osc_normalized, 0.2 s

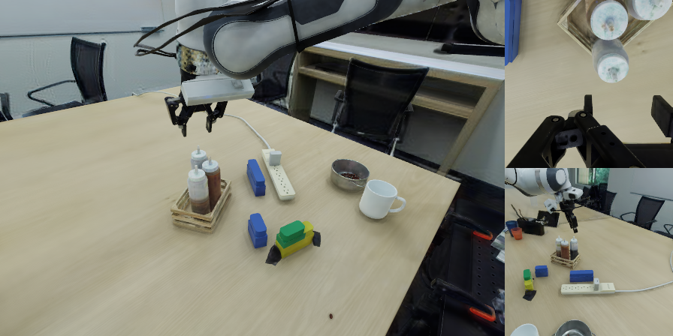R 801 256 227, 26 -7 -96, 37 93 3, 60. Camera 356 613 505, 49 -66 -57, -79 -62 4

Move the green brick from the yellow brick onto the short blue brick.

[-0.327, -0.002, -0.032, 0.058, 0.027, -0.433, -0.37]
